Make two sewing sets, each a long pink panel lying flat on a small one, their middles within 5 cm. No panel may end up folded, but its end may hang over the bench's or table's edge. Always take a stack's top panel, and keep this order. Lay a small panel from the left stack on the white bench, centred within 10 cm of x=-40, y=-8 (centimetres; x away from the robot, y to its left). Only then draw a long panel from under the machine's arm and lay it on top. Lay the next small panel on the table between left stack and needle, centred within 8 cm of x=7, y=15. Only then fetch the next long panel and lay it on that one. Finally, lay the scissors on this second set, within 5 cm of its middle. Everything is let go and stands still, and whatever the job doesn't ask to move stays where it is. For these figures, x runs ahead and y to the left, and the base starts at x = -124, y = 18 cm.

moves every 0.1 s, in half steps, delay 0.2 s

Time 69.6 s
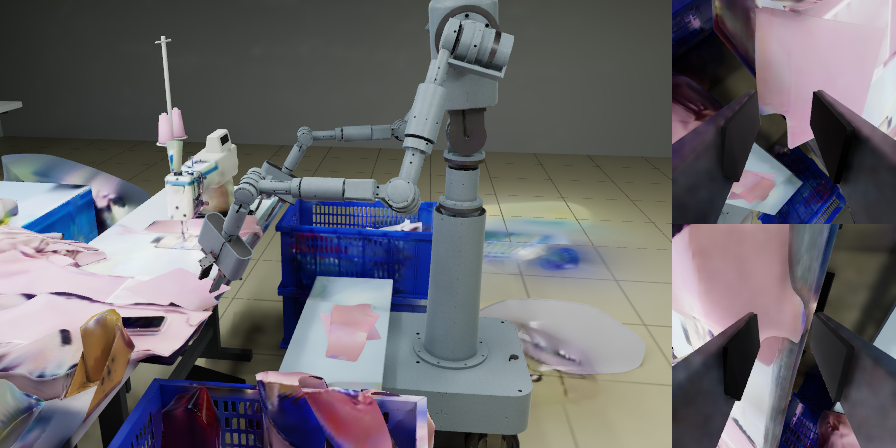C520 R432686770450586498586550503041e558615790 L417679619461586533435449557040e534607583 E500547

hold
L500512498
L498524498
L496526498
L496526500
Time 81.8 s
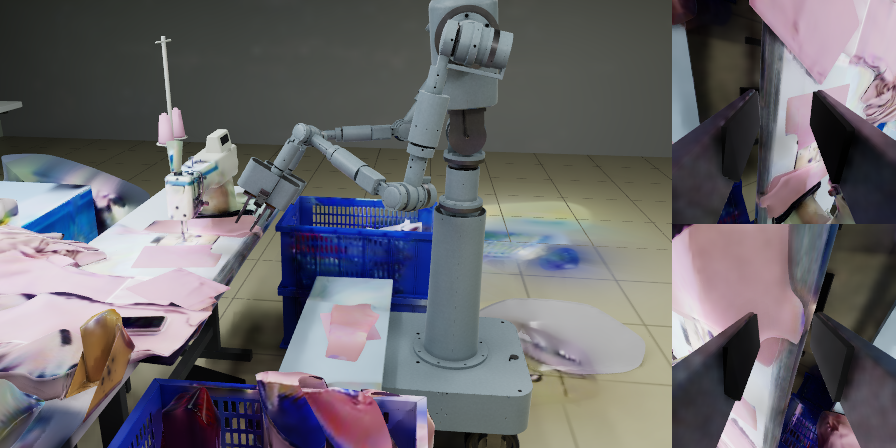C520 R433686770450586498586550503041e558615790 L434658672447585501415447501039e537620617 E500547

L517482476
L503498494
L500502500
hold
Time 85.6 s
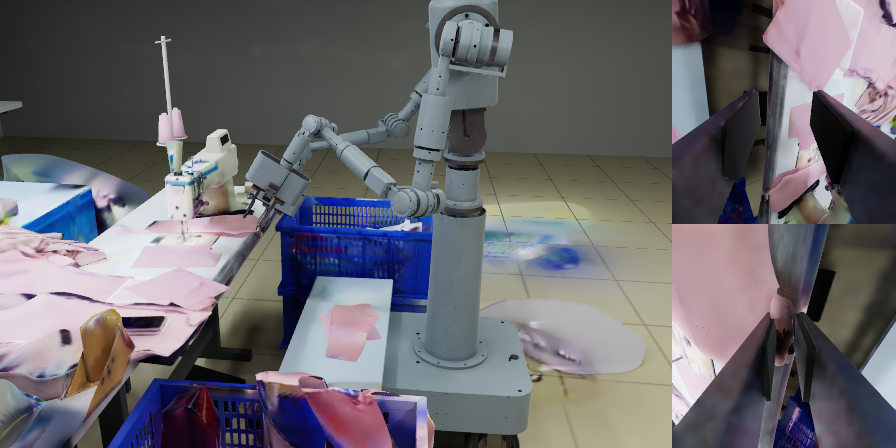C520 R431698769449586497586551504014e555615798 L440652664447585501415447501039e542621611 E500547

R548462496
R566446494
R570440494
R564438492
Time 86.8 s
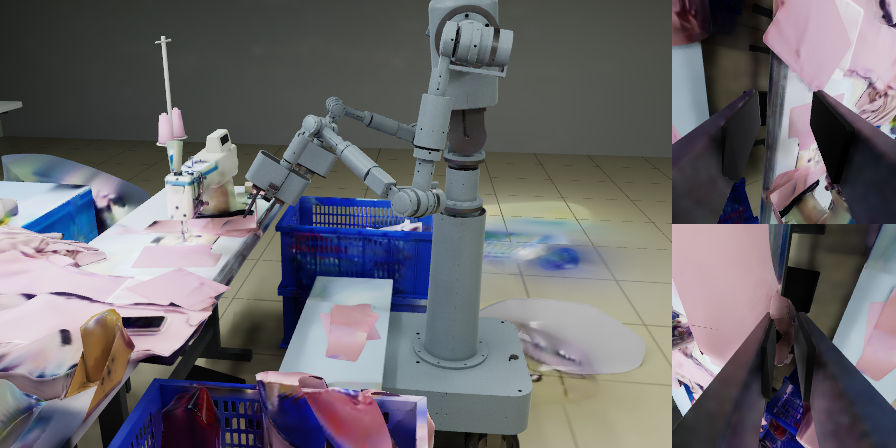C520 R461660767450587497587550504014e575624799 L440652664447585501415447501039e542621611 E500547

R522408497502500502490e468490500
R520410498e460488503
R518406496
R520408496
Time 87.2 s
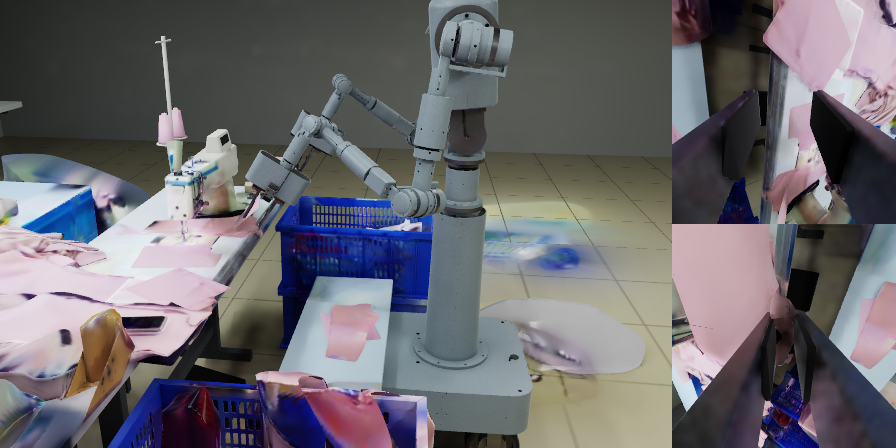C520 R467638766450587498587550504014e570622797 L440652664447585501415447501039e542621611 E500547

R516426496
R510440497e461484507
R504468498e471490514
R498492502
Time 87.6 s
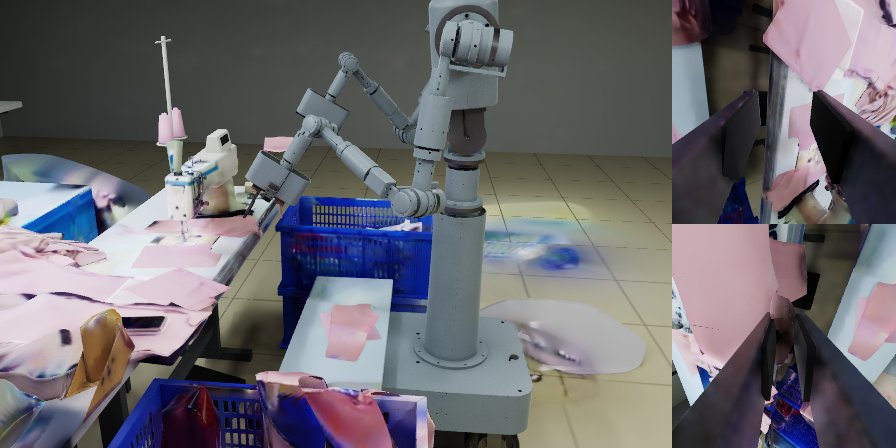C520 R471624766450587498587550504014e564619795 L440652664447585501415447501039e542621611 E500547

hold
hold
hold
hold
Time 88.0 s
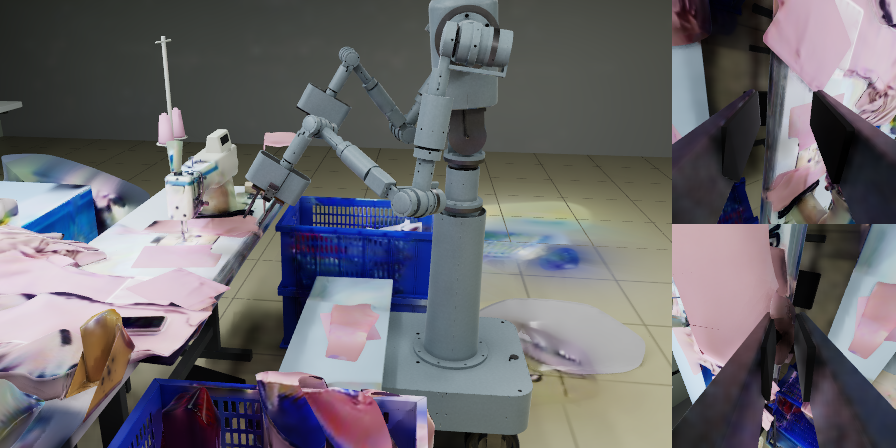C520 R471621766450586498586551504014e561618796 L440652664447585501415447501039e542621610 E500547

hold
hold
hold
hold
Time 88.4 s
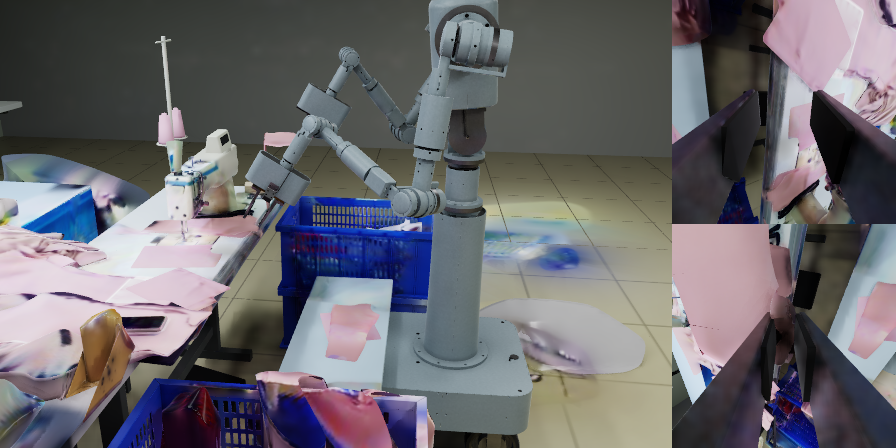C520 R471621766450586498586551504014e561618796 L440652664447585501415447501039e542621610 E500547

B500504505
B500509511
B500513516
B500517518
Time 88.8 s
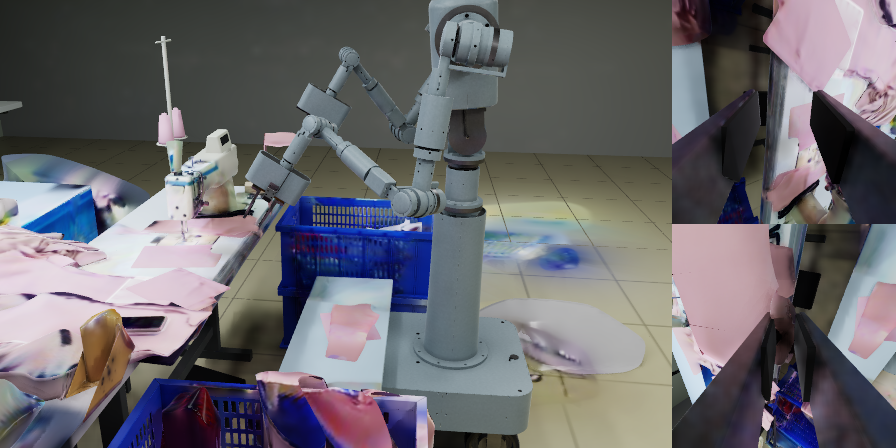C520 R471621766450586498586550504014e560618796 L440652663447585501415447501039e542621610 E500547

B500518520
B500518521
B500518521
B500517521
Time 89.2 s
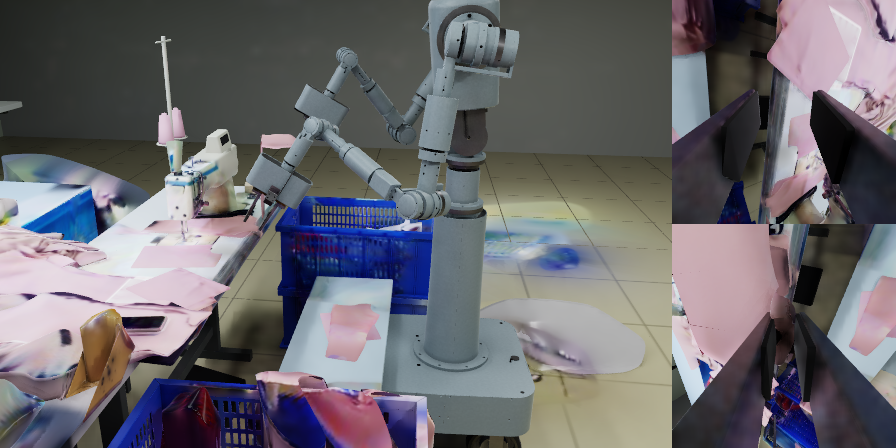C520 R469621758450586496586550507014e558618792 L442652655447585499415447498039e545621605 E500547

B500517521
B500517521
B499517520
B499518521
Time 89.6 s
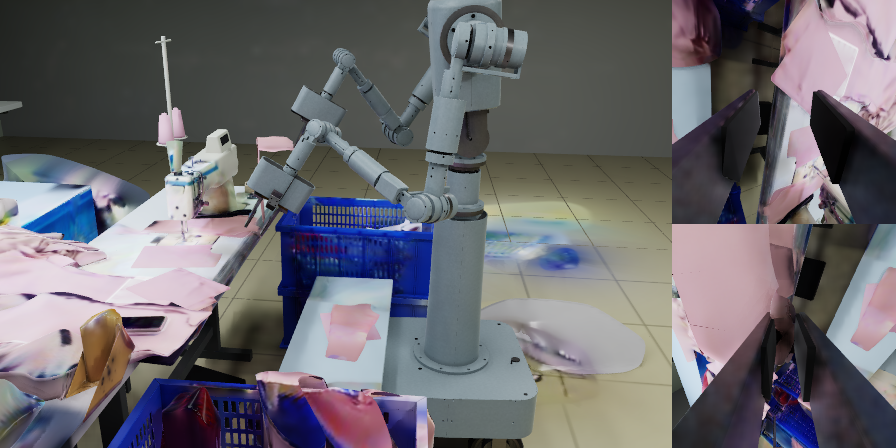C520 R467621748450586494586550511014e554618785 L444652644447585497416447494039e550621598 E500547

B499518521
B499518521
B499518521
B499517521
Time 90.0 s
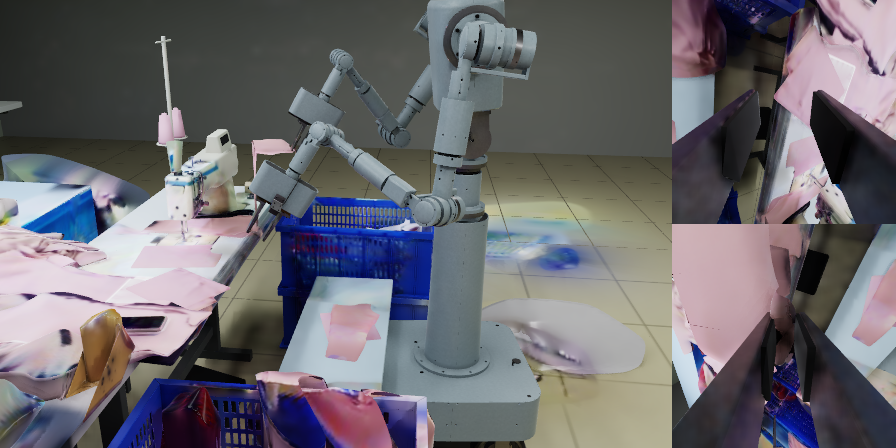C520 R465621740450586492585550514014e552618780 L446652635447585495416447491039e553621593 E500547

B499517521
B499517520
B499517520
B499518521
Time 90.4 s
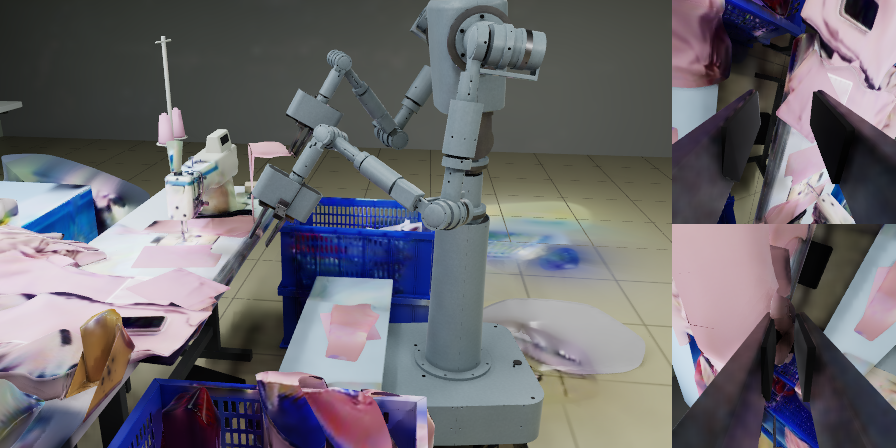C520 R464621730450586490585550517014e549618774 L449652625447585493416447488039e558621587 E500547

B499518521
B499518521
B499518521
B499518521
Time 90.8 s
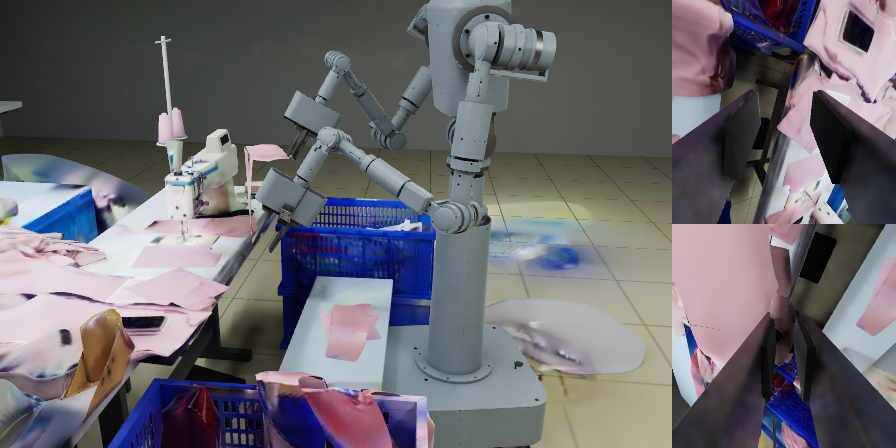C520 R464621721451586488584550520014e546618768 L453652615448585491417447485039e562621582 E500547

B499517521
B500517521
B500517520
B500518520
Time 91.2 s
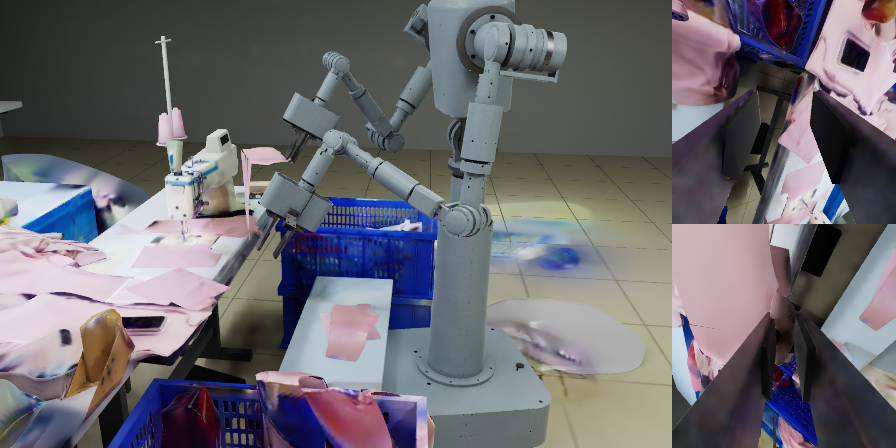C520 R463621712451586487583550523014e544618762 L456652605448585489417447482039e568621576 E500547

B499518521
B499518521
B499518521
B499518521
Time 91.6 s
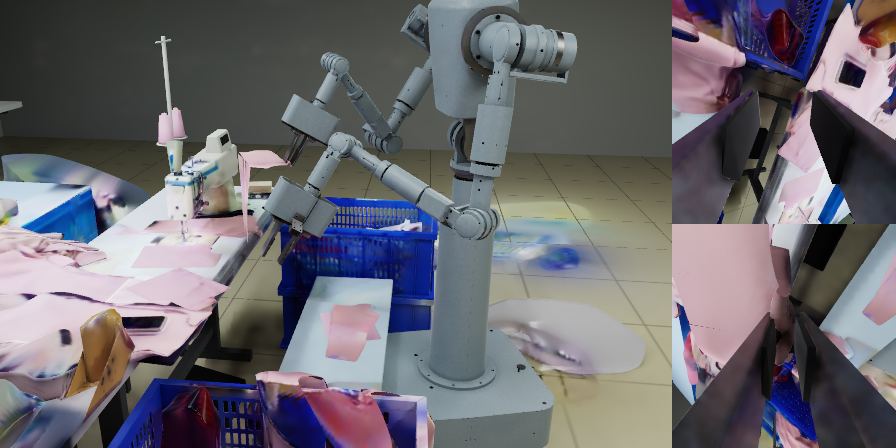C520 R463621703452586485582550527014e542618756 L460652596448585487418447479039e572621571 E500547

B499517521
B499517521
B499517521
B499518521
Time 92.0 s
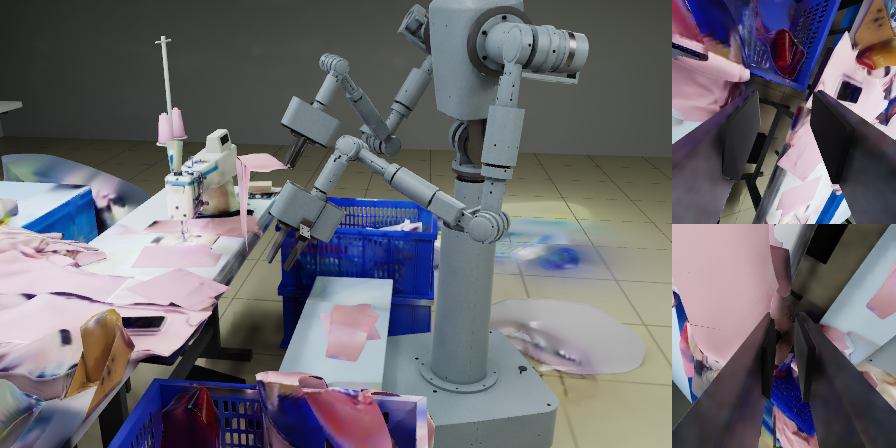C520 R464621693453586483581550530014e540618749 L465652587449585485419447475039e578621566 E500547

B500518521
B500518520
B500518521
B499518520
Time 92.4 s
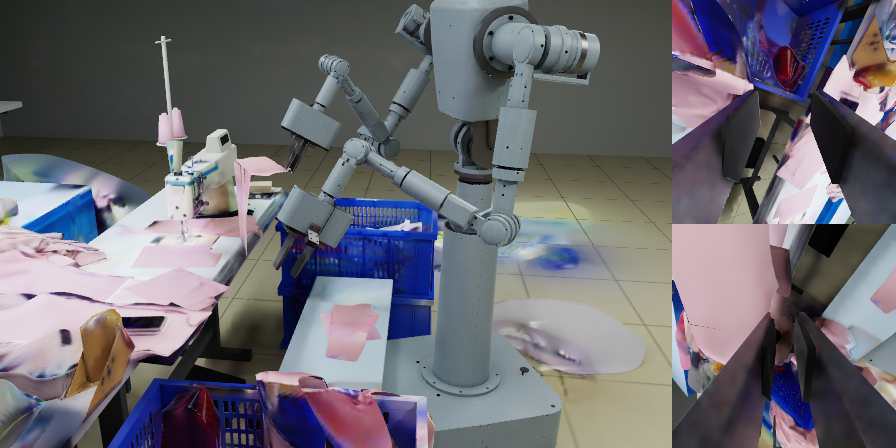C520 R464621684453586481580550533014e539618743 L470652578450585483420447472039e584621562 E500547

B499518521
B499518521
B500513515
B500508509
